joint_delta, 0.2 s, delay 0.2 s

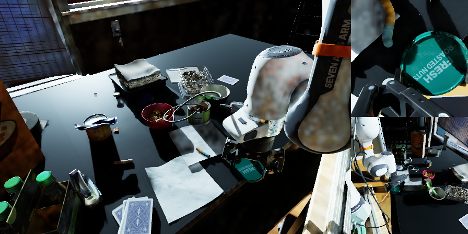R joints 17 14 4 -171 13 185 -96, 279 90 1, 1 0 -100, -97 -25 -1, 85. Camera 207 500 484, 49 -63 -60, -81 -59 -4

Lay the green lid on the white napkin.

R561435432494483439510489
